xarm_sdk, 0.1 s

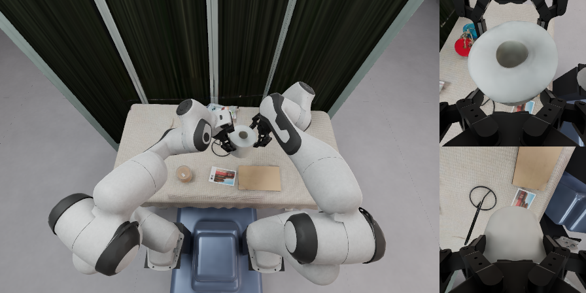R 396 -166 341, -9 45 -89, -98 -18 1, 85. L 379 -73 341, 9 -53 -84, -98 -18 0, 85. Camera -107 -29 1200, 47 1 -88, 2 -100 0
right.set_servo_cartesian([395.6, -166.3, 341.5, 179.4, 27.6, -79.9])
right.set_gripper_position(850)
left.set_servo_cartesian([378.7, -73.0, 340.6, 179.8, -32.7, -79.6])
left.set_gripper_position(850)

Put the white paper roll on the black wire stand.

right.set_servo_cartesian([415.4, -143.9, 356.0, 178.8, 28.1, -80.2])
right.set_gripper_position(849)
left.set_servo_cartesian([401.4, -63.4, 355.1, 179.7, -33.0, -80.1])
